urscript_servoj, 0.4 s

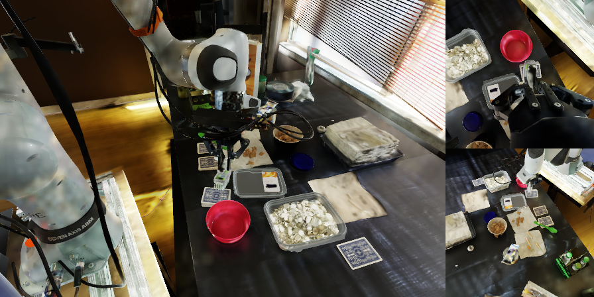R joints 10 2 -8 -148 -18 135 -26, 379 -29 125, -23 -22 -95, -68 73 -1, 22. Camera 143 -413 572, 40 65 -65, 84 -54 -2
servoj([0.1663, 0.0369, -0.1430, -2.5813, -0.3107, 2.3512, -0.4577])
rq_move(191)

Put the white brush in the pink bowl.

servoj([0.0286, -0.1201, -0.2732, -2.7241, -0.4758, 2.3546, -0.6174])
rq_move(255)
